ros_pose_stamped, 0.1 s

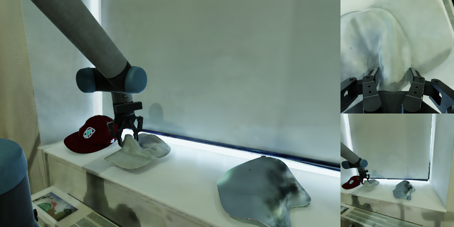R 470 48 76, 5 -7 -100, -78 62 -8, 49. Camera -155 -390 339, 90 38 -20, 39 -92 0
pose: {position: {x: 0.4698, y: 0.0484, z: 0.0759}, orientation: {x: -0.436, y: 0.899, z: -0.042, w: 0.009}}
gripper: {position: 0.0485}

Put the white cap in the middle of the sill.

pose: {position: {x: 0.4858, y: -0.0537, z: 0.0748}, orientation: {x: -0.420, y: 0.906, z: -0.047, w: 0.008}}
gripper: {position: 0.0098}
